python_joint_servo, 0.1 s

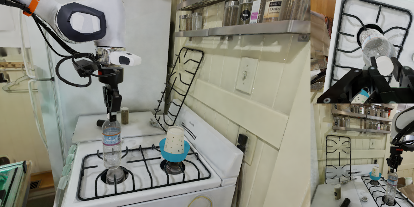R joints 11 -23 -9 -146 -4 122 2, 400 11 238, -3 -1 -100, -4 100 -1, 27. Camera 286 -534 478, 42 84 -33, 90 -43 4
arm.servo_j([0.195, -0.403, -0.159, -2.554, -0.077, 2.124, 0.035])
arm.gripper.move(0.027)

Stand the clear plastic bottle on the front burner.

arm.servo_j([0.194, -0.400, -0.164, -2.601, -0.076, 2.199, 0.032])
arm.gripper.move(0.000)
